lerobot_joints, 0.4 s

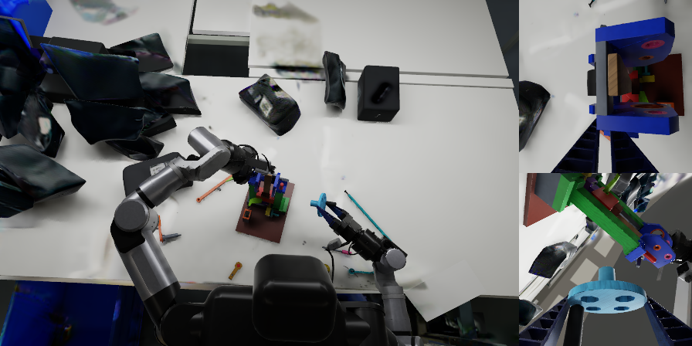R joints 9 -36 -4 -105 -129 47 44, 387 -183 197, 63 77 -6, -48 45 76, 86. L joints -94 58 -70 -80 -68 -66 -26, 479 55 261, 11 -50 -86, -94 23 -25, 14. Camera 55 48 1298, 38 0 -93, 4 -100 2
{"right_j1.pos": 8.8, "right_j2.pos": -35.5, "right_j3.pos": -4.1, "right_j4.pos": -104.8, "right_j5.pos": -128.7, "right_j6.pos": 47.1, "right_j7.pos": 44.4, "right_grip.pos": 83, "left_j1.pos": -94.2, "left_j2.pos": 58.5, "left_j3.pos": -69.9, "left_j4.pos": -80.1, "left_j5.pos": -68.2, "left_j6.pos": -66.1, "left_j7.pos": -26.4, "left_grip.pos": 14}

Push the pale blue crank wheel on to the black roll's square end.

{"right_j1.pos": -2.4, "right_j2.pos": -22.2, "right_j3.pos": 1.1, "right_j4.pos": -98.7, "right_j5.pos": -134.1, "right_j6.pos": 45.9, "right_j7.pos": 44.3, "right_grip.pos": 43, "left_j1.pos": -94.2, "left_j2.pos": 58.3, "left_j3.pos": -69.7, "left_j4.pos": -80.3, "left_j5.pos": -67.8, "left_j6.pos": -66.0, "left_j7.pos": -26.3, "left_grip.pos": 0}
